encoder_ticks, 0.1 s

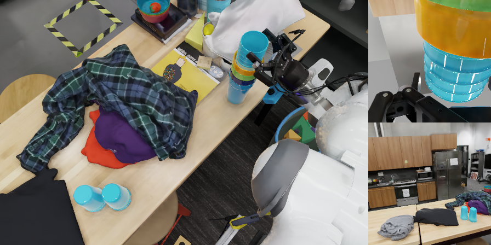R joints -84 50 -1 -92 106 68 -138, 618 325 306, -12 90 42, -99 -13 1, 88. Camera 123 149 909, 30 26 -92, 65 -76 0
1091,2617,2040,1007,3256,2818,481,88

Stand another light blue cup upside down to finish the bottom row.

1091,2617,2040,1007,3256,2818,481,85
